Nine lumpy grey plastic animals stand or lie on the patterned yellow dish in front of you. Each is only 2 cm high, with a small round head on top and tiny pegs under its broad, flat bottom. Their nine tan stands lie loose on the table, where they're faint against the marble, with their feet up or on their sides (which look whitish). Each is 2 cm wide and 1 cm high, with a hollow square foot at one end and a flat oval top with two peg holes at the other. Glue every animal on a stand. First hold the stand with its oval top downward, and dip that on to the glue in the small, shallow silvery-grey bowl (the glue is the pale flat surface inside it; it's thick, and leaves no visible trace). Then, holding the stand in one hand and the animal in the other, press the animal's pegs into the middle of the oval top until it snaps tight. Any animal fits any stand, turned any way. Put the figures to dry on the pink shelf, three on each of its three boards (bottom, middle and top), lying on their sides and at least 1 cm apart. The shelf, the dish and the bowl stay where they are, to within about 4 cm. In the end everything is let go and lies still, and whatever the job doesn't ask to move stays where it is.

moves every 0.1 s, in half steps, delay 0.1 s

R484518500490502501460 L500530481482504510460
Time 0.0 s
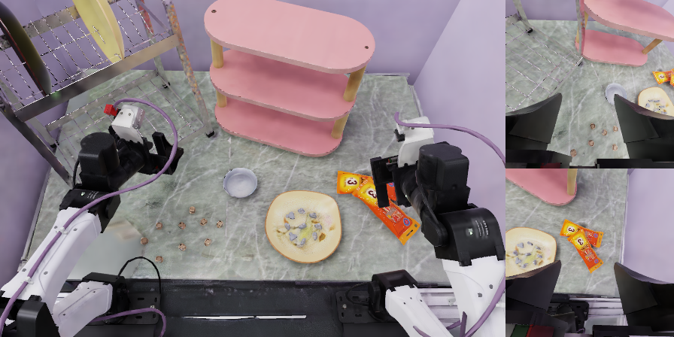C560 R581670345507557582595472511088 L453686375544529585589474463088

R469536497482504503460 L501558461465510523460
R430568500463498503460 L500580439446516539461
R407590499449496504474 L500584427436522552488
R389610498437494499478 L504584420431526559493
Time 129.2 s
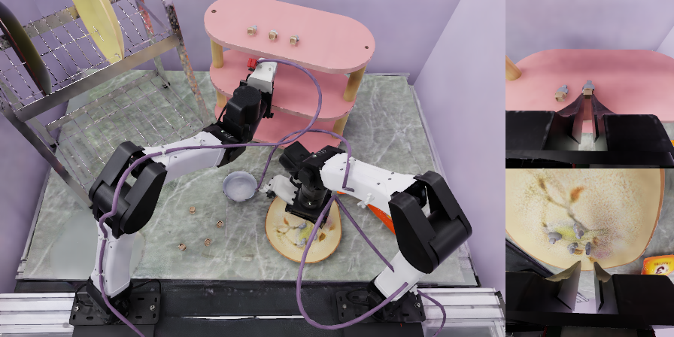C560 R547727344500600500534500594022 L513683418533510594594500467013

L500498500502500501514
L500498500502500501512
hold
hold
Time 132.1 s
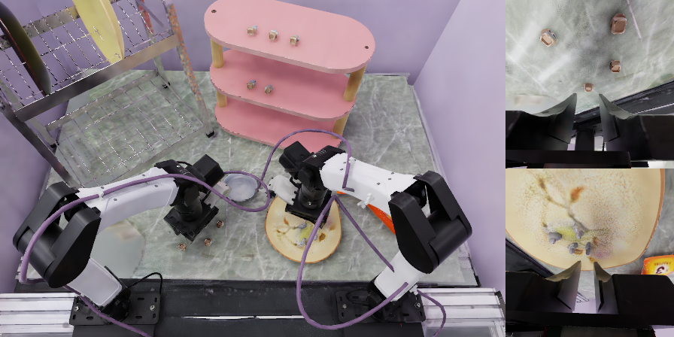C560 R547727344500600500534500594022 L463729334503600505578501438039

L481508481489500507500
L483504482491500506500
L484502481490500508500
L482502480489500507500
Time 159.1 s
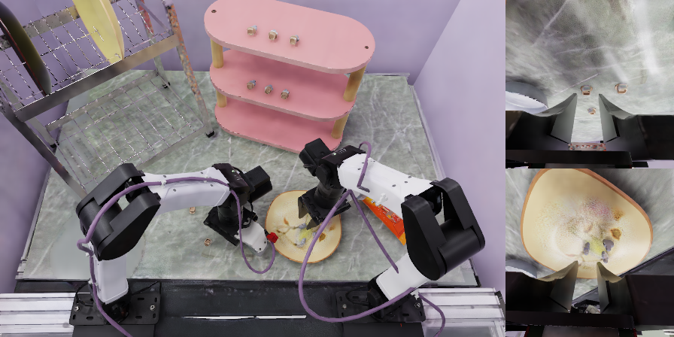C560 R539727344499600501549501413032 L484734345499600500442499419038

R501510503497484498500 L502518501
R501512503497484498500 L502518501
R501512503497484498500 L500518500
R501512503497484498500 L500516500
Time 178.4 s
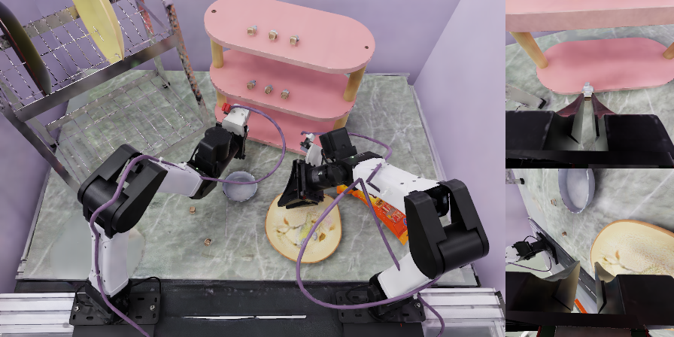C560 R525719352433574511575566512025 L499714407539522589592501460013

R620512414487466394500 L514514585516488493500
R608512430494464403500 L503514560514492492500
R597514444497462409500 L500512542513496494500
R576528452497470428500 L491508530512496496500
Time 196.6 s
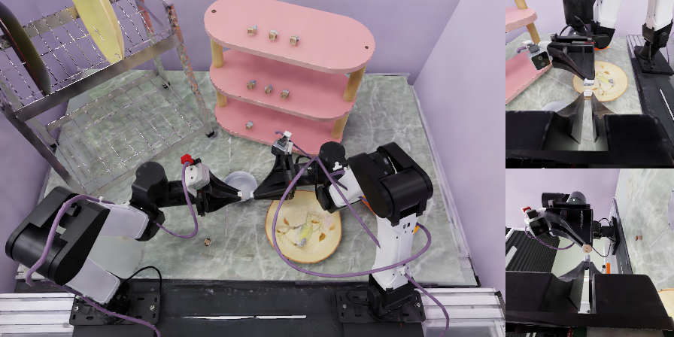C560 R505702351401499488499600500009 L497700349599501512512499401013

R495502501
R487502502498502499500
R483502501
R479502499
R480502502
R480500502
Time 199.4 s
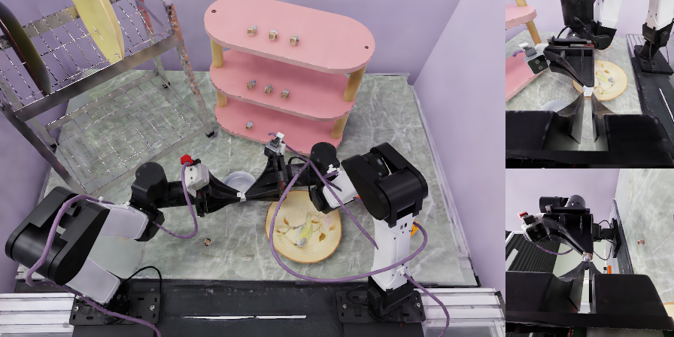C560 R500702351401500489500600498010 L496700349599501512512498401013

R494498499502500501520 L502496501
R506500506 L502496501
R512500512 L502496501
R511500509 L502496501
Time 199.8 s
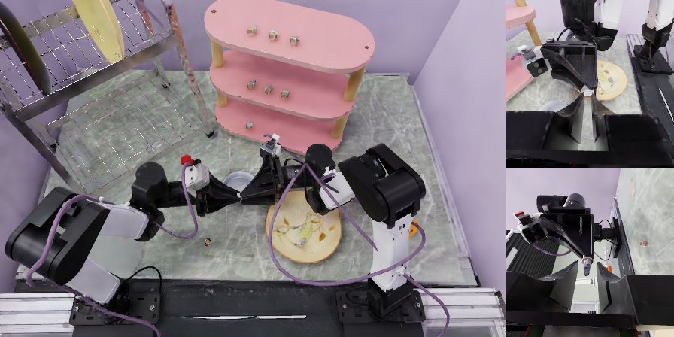C560 R497702349401500488500600499031 L497700349599501512512498401013

R509500505 L502496501
R533504504501498498500 L487498511503494499500
R556512501498494496500 L471502520500488500500
R575522496491496488500 L468514560496462507500
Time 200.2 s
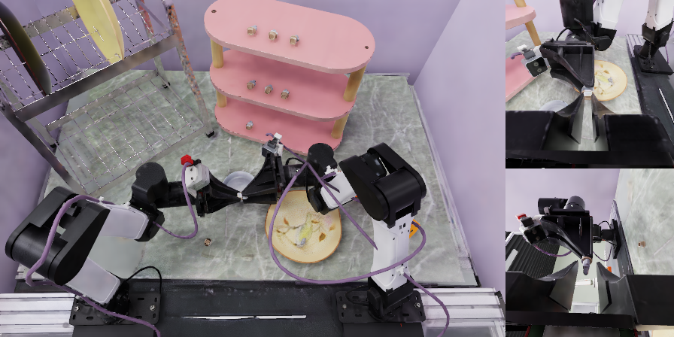C560 R499702351401500489500600499031 L497700349599501512512499401013

R580532483483498478500 L469528593491438511500
R572542471468510464500 L481548627480418518500
R560546466458522453500 L491562649470406522500
R555564456452532436500 L506566663468398525500
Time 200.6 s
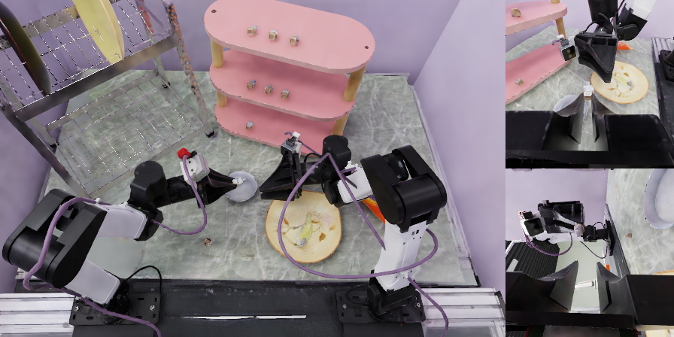C560 R510705355401509495509599493031 L494700361593504536536499407013

R555586449447538421500 L510578668466392529500
R562592437455532405500 L511580663470390526500
R571588426463526395500 L508574660477390526500
R579572420470514391500 L513566648484402518500
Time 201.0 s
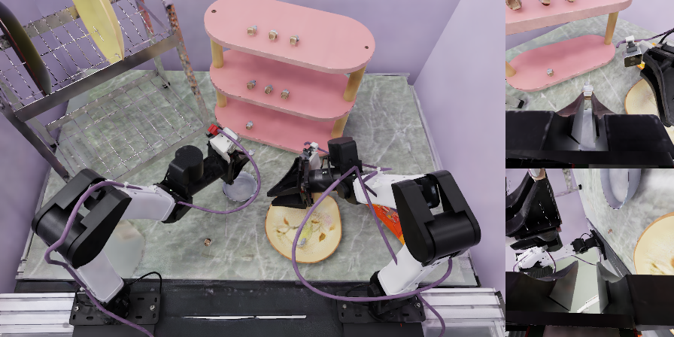C560 R516711352409540509536589473031 L502705383569516571572497430013

R585552423479504389500 L519558638493414512500
R587538419482496391500 L523554624498438503500
R592532418482496391500 L525554616503460499500
R593530421480500394500 L518554598505476496500
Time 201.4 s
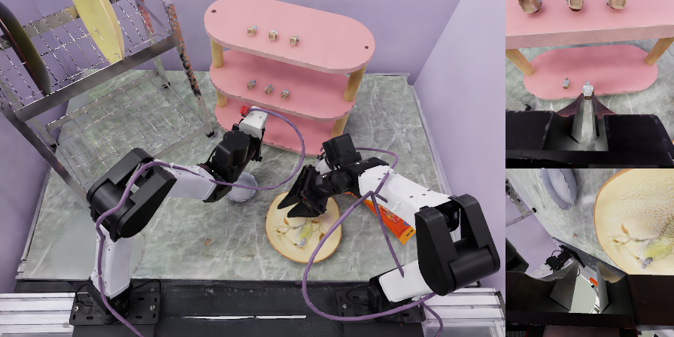C560 R525716347438578511571561465031 L510710404540519590591501459013

R590526429481506400500 L512548584508486495500
R575528442485512413500 L502548558508490495500
R560534455485518425500 L492546544506492494500
R546544460484516441500 L484542530504492498500
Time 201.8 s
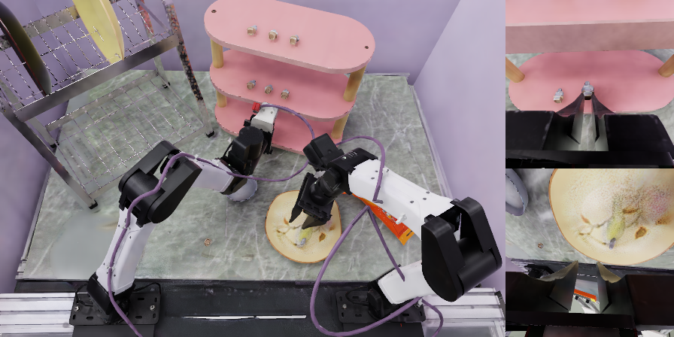C560 R533719340475597507589525463031 L516718413536517592593501464013

R537548462483512455500 L483540525504494498500
R529538468488508469500 L485532521504494498500
R523530474492506479500 L486528519504494498500
R520520475493504484500 L484522518
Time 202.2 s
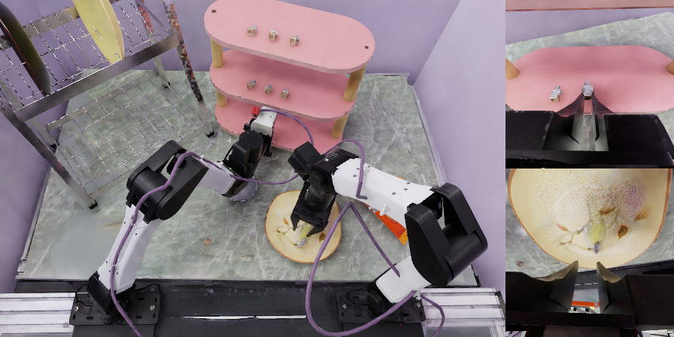C560 R536725338494600503590507457031 L515723414535516592593501464013

R518516474493502489500 L484516518
R518514474493500489500 L484512518
R517514473492500490500 L482512517
R518514471492500490500 L482514517
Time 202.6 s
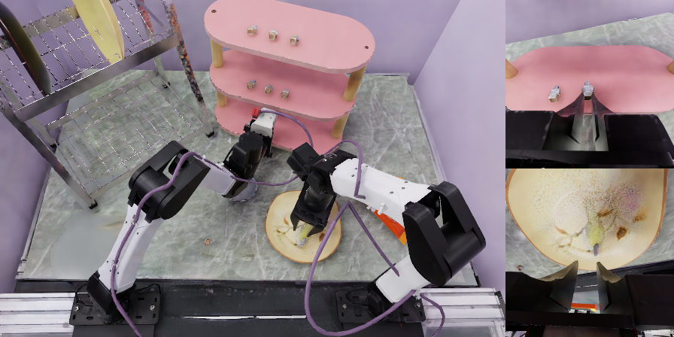C560 R536725338495600503590505456031 L516723415535515592593501464013

R517514473492500490500 L482516517
R516512474492500490500 L484516514
R511506481494500494500 L488512509
R510502487496500495500 L496502502
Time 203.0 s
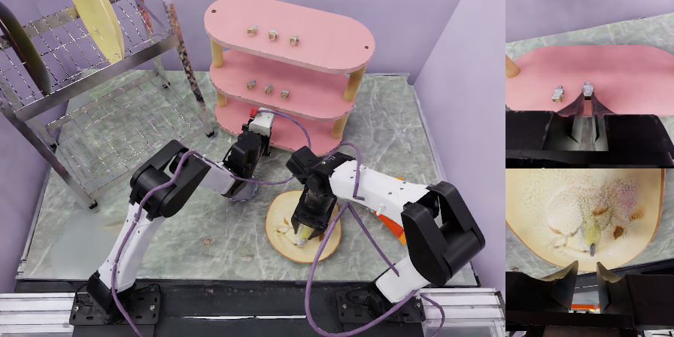C560 R537727336498600502590503456031 L514725416533515593594501466013

R508502491 L503496499
R504498493 L503494499
L503496499
L503496499
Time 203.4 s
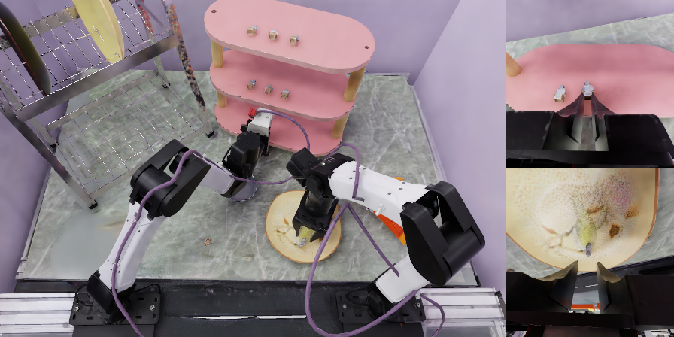C560 R538727335500600500590500456031 L513725417533515593594501467013

L504498498
L503498499
hold
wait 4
L501500498500502500514
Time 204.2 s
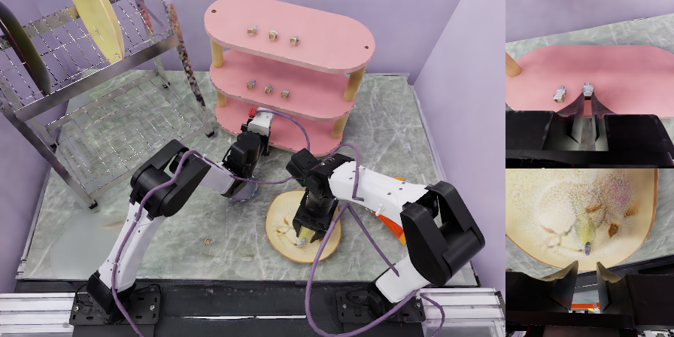C560 R538727334500600500590500456031 L513725417533515593594501467013

L501500498500502500514
L501500498500502500512
hold
hold
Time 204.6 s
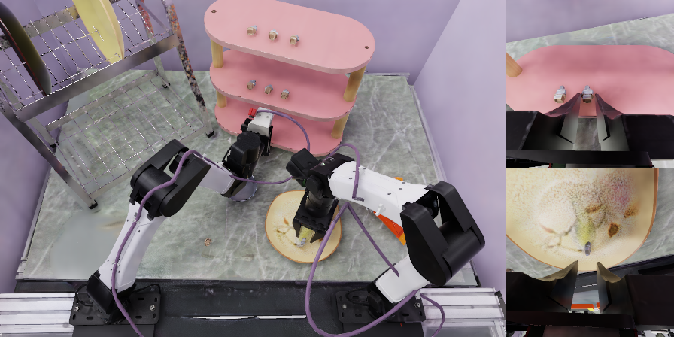C560 R538727334500600500590500456031 L513725417533515593594501467026

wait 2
L494484482
L489468465
L472452422498502503500
L461424394500504504500
L466430372495522520500
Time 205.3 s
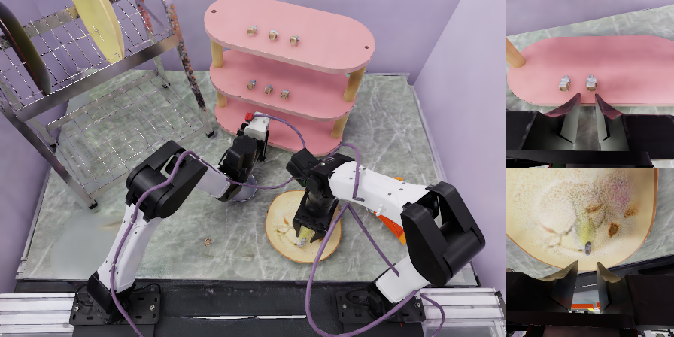C560 R538727335500600500590500456031 L509726411532519593594503466026

L472450368489540538500
L468492375480554556512
L460532377472564569512
L454552379468568576509
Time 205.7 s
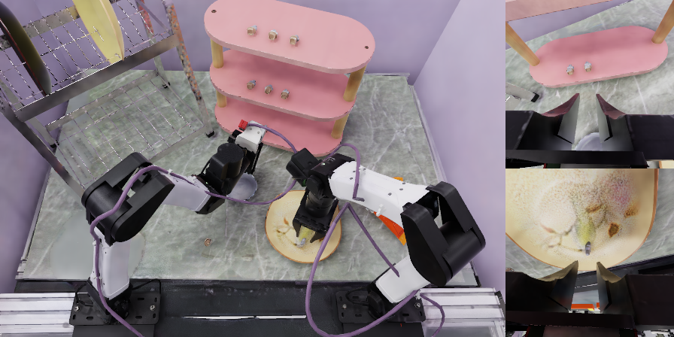C560 R538727335500600500590500456031 L504714394544525586587514452033

L449560376466568580500
L439556376467568578500
L432552377467566578500
L427550374465566577500
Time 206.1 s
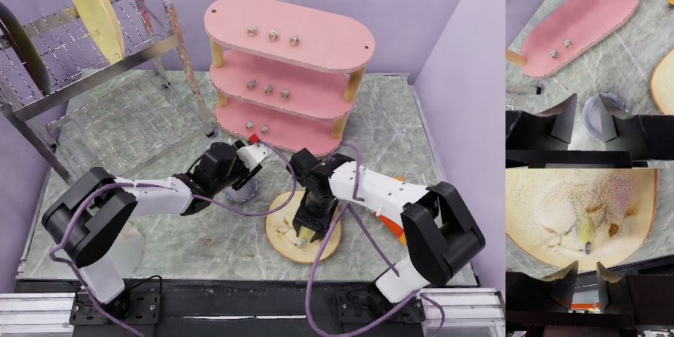C560 R538727335500600500590500456031 L500716379555549567560533427038

L424548374464566579500
L429538377466566575500
L436524379468568572500
L437516377467568569500
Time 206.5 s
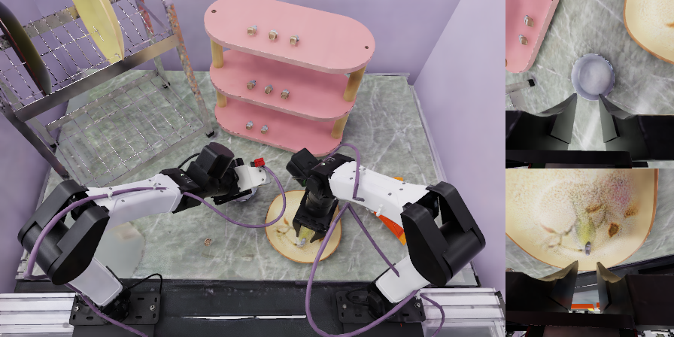C560 R538727335500600500590500456031 L492720366550574545524538411038

L438514371467568569500
L437512373467568569500
L431510374466566571500
L432510381470564568500
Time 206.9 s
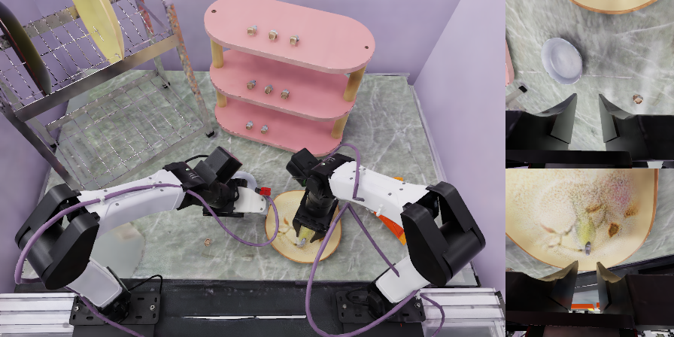C560 R538727335500600500590500456031 L487720352536590523486530406038

L432512388472560569500
L437528403478552564500
L440540417480544560500
L446550439484530549500
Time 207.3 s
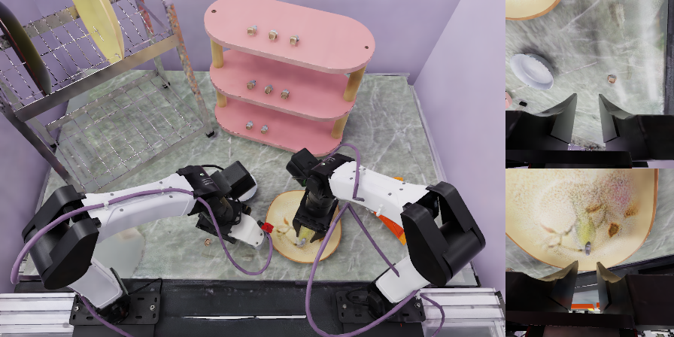C560 R538727335500600500590500456031 L484721339518598508453515413038

L452556456489520538500
L456550469490510529500
L456546473490506524500
L464532478493504519500
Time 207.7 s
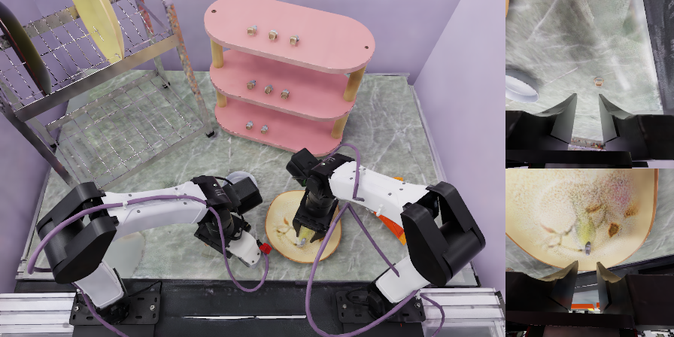C560 R538727335500600500590500456031 L481727335507600503444506418038

L469522481494504517500
L469518481495502516500
L470516480492502516500
L469516479492502516500
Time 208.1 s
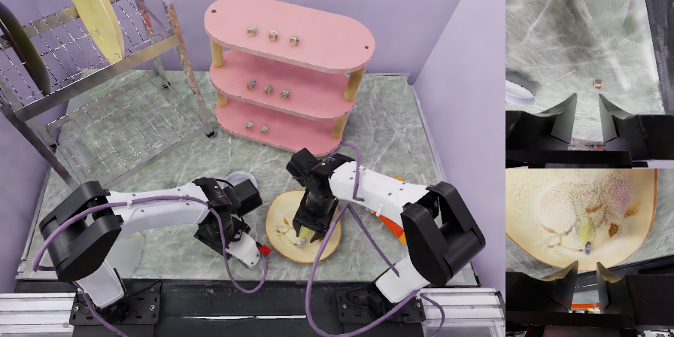C560 R538727335500600500590500456031 L481728335506600504443507418038

L467516478492502516500
L469514479492502516500
L474508484494502513500
L483502490497500510500
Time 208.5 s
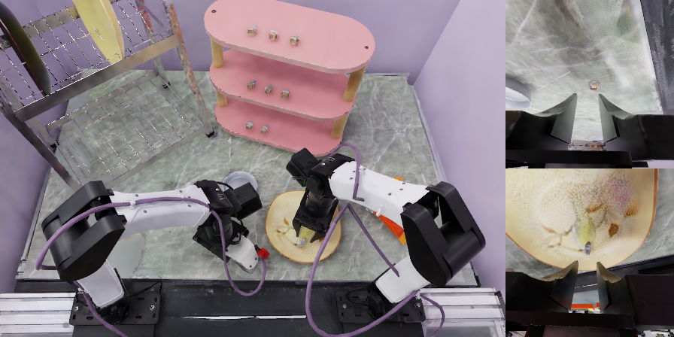C560 R538727335500600500590500456031 L479730334503600502442503418038

L490500494
L495498497
hold
hold
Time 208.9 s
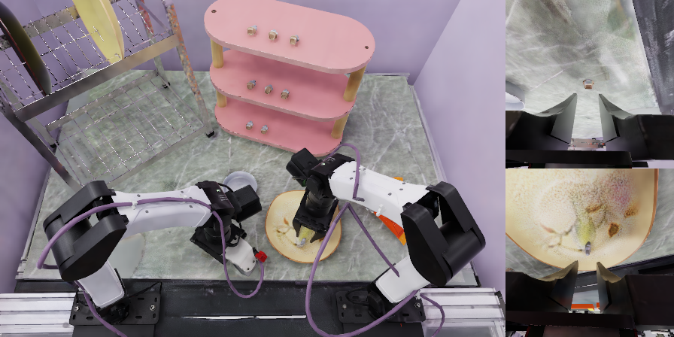C560 R538727335500600500590500456031 L478730332499600501442500419038

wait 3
R499508502500498500500 L503508502
R499516502500496500500 L503518502
R499524502500494500500 L503526502
R500532500500492500500 L503532502
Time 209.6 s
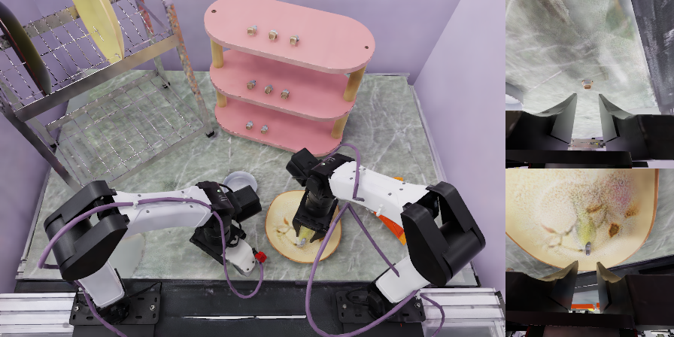C560 R538727335499600501590501456031 L477731332498600500442499419038

R503538495498492499500 L507530504
R506546490495490497500 L510526506501500494500
R509546489493490496500 L512518507501500494500
R509542489495490497500 L512510507501500494500
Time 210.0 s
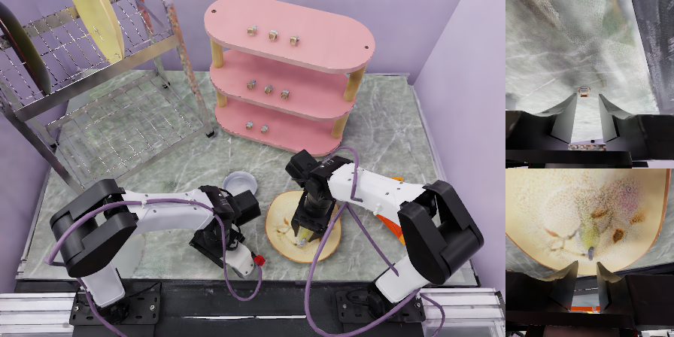C560 R537730336498600502591503458031 L476735332497600499442498419038

R507534488495492497500 L510506506501500494500
R507526488495494497500 L509504505
R506522490495496497500 L507504504
R507520488495496497500 L507502504
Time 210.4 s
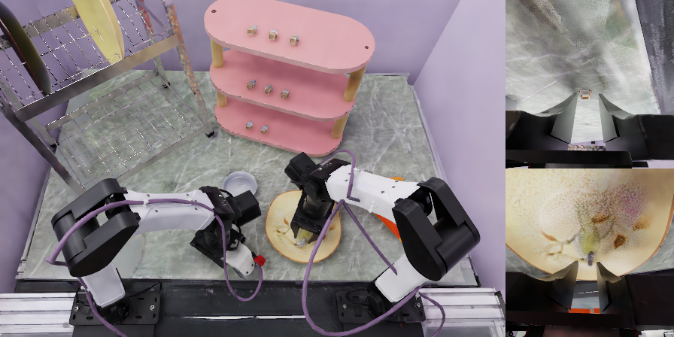C560 R537732336498600502592503460031 L477736332498600500442498419038

R509520489493496496500 L507502504
R508520486493496496500 L505500503
R508518486493498496500 L504500500
R506510490
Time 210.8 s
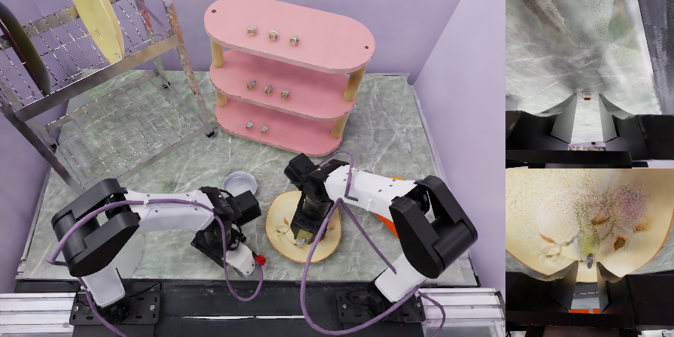C560 R537733335499600501592501461031 L477736332499600500442499419038

R502502497
hold
hold
R500500500500500500474 L499500497500500500471
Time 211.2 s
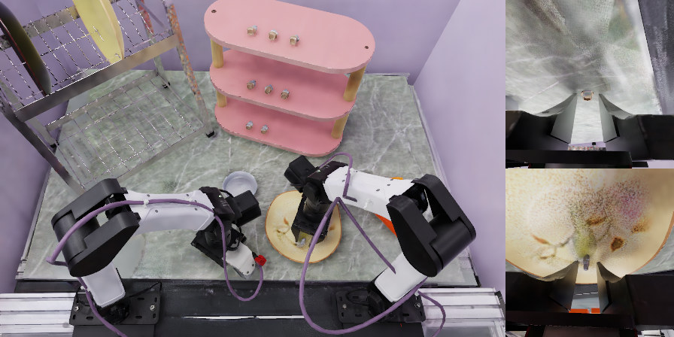C560 R538734334500600499592500461031 L478736332499600500441500419038

R500500500500500500474 L501500498500500500471
R500500500500500500481 L500500500500500500479
hold
hold
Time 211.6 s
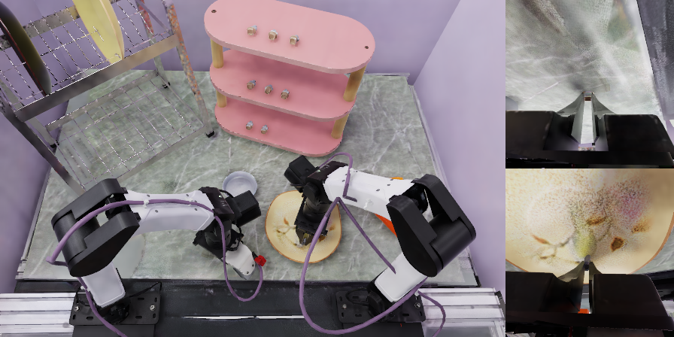C560 R538734334500600499592500461009 L477736332499600500441499419013

hold
L502498501500500500505
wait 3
R502476497
R505450491497500498500
R496426491499494513500
R484402495504488533500
R477396495511482558500 L497478498499498502500
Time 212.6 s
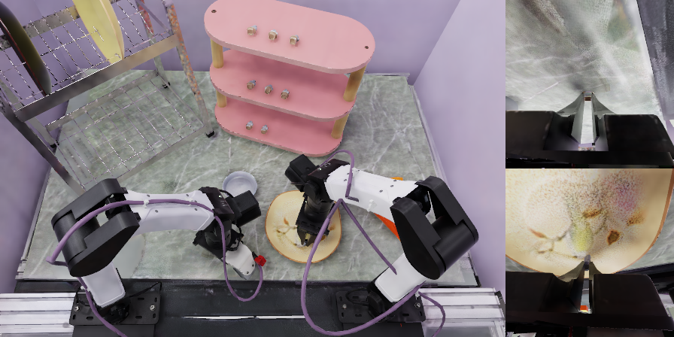C560 R538731333498600498593501463009 L477736332499600500441499419013

R477398491513478576500 L491456495498498503500
R487410487514478585500 L503438518498486503500
R491424476512474587500 L514430539498474503500
R491436480514478581500 L537438581498452503500
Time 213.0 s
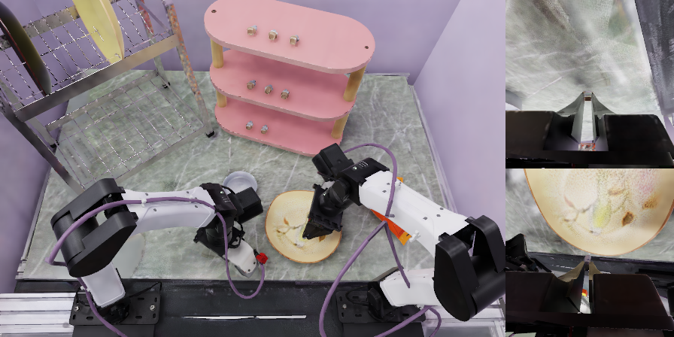C560 R537717332467594503590533470009 L479732334499600500442499418013

R487440490518480574500 L544460609496434507500
R488450497517486560500 L546484624492424514500
R490460501516490547500 L545494626492422514500
R491470504512492533500 L547494615495430509500
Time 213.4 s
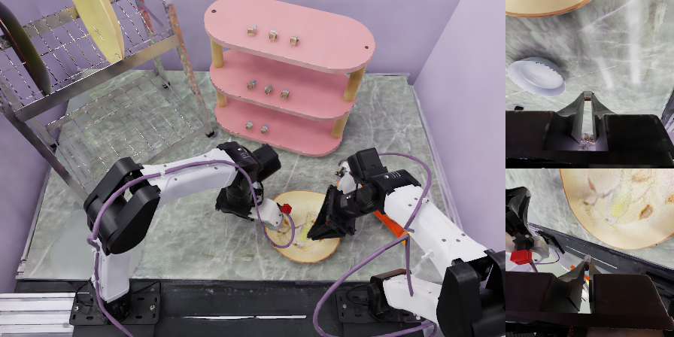C560 R538711330440580505577559475009 L491725354501600501466501406013

R492476505512494526500 L545494607497438505500
R494480506510494518500 L526514569497456505500
R494482506510496515500 L508532540497470505500
R494484506507498511500 L488548504493480508500
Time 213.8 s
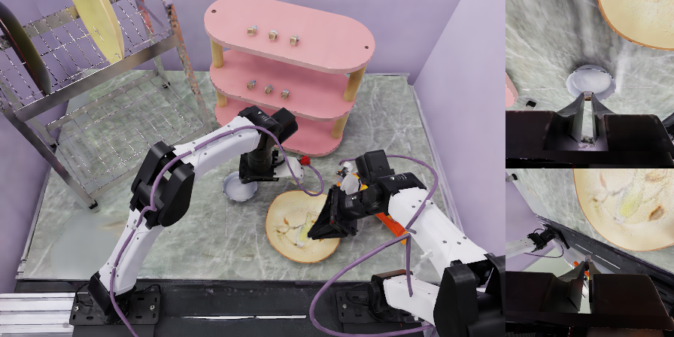C560 R538710329433574505572566479009 L501725373503600503491504400013

R496486507505500510500 L487550494493488508500
R496486507506500509500 L489548495497490505500
R496488507505500508500 L487550494497492505500
R497492505504500505500 L488546497497492505500
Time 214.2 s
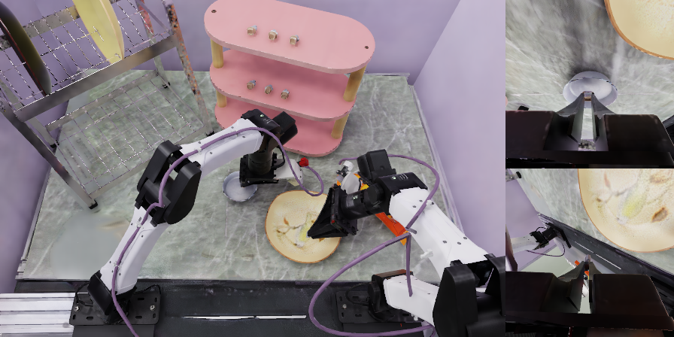C560 R538709330431572506570569480009 L500730372501600501495501400013

R498494503 L493538500498492503500
L493528503499492502500
L492522502501492503500
L491518499499492502500
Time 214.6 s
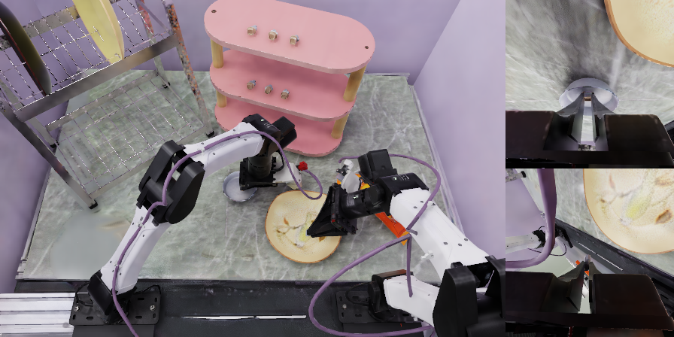C560 R537708330429571507568570481009 L500734372500600500495500400013

L491516499499492502500
L491516499499492502500
L491516499499494502500
L491516499499494502500
L491516499
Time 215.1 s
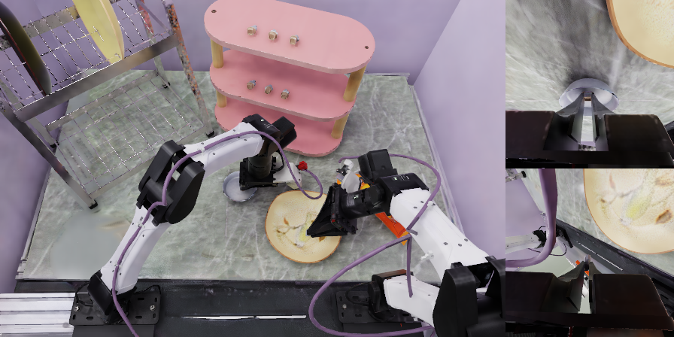C560 R537708330429571507568570481009 L500734372500600500496500400013

L491516499
L491516499
L491516499
L491516499
L491516499
L491516499
L491516499
R487490518507496516500 L492490498
R473480533512492533500 L492464498
R465476546516492547500 L508440495499498483500
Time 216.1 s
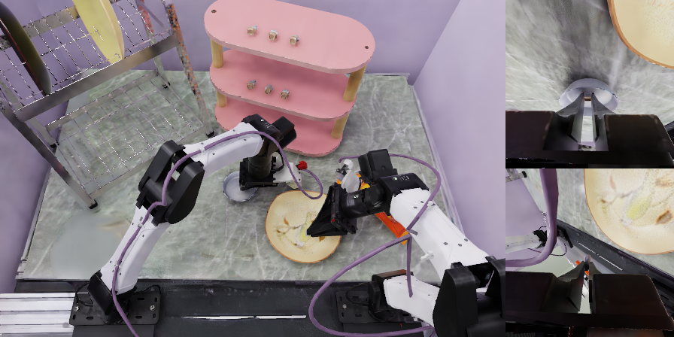C560 R537707331428569507567572481009 L500734372500600500497500400013

R462478552518492555500 L523418493500498462500
R463480550519494558500 L538398495500496430500
R463480545516494559500 L554376500505492403500
R467476543514494558500 L559368508516490386500
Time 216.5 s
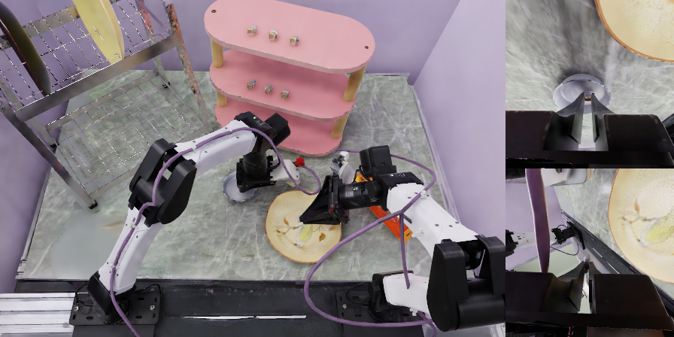C560 R532706338415551510550586487009 L500730369513599495500495400013

R470472542513492555500 L562372510522488380500
R473470537513490552500 L555384498522490380500
R476470532515488549500 L552390492522492380500
R477472526516486543500 L545386480524500379500
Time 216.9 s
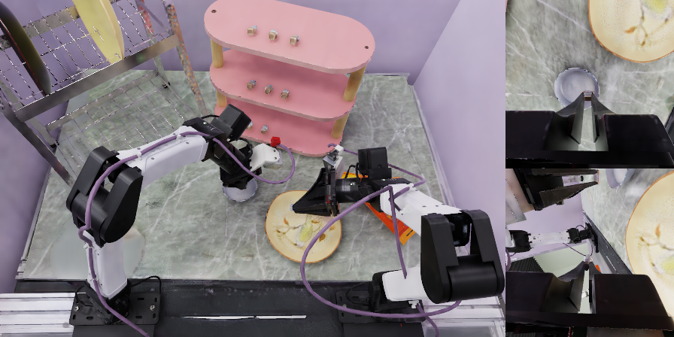C560 R528704345405530511529595491009 L500719366557582503509497400013

R478472521517484538500 L539374475528504377500
R473472517518482532500 L531360465531514380500
R472472511517480529500 L521350454530522385500
R461474502518480525500 L515354456532526398500
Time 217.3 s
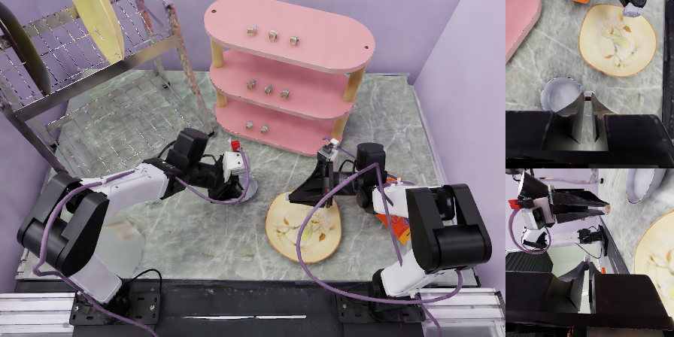C560 R526702351401513509513599497009 L499714358588546509512495401013

R455474496514480523500 L509364454535526411500
R448482494509484520500 L519394460528520431500
R440490494506488518500 L529422464519514446500
R448496494503494511500 L534452479512510465500
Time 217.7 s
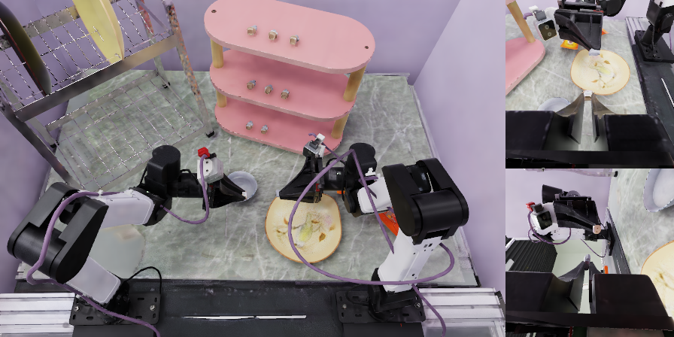C560 R519702351400504501504600499009 L500704352599511505505497400013

R455498501503498507500 L534472490504506482500
R473490509507504504500 L527470493507504488500
R483492513505506503500 L520472498510502492500
R488498512503506502500 L514476504509500494500
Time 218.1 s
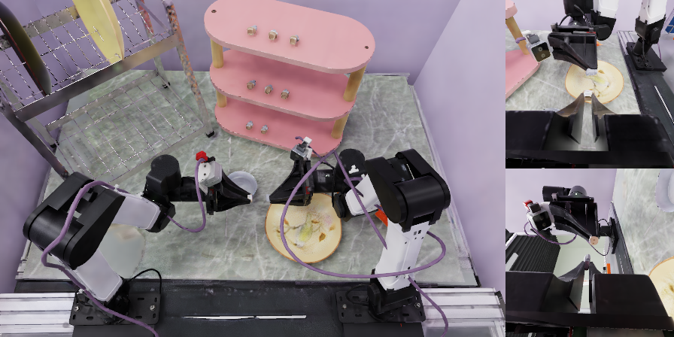C560 R514702349400501496501600499009 L503703349600503502502496400013

R489500510 L510480506508500495500
R489500510 L510480506508500495500
R490502508 L510480506508500495500
R490500508 L510480506508500495500
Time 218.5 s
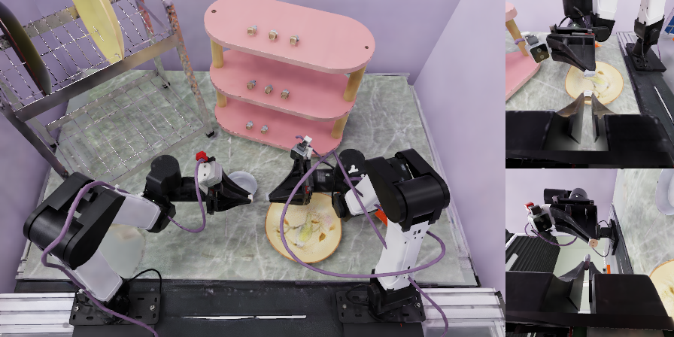C560 R514702350400500497500600499009 L503702349600502501501497400013

R494500506 L510484506505498496500
R497498505 L506488506
L501494505
L500498504
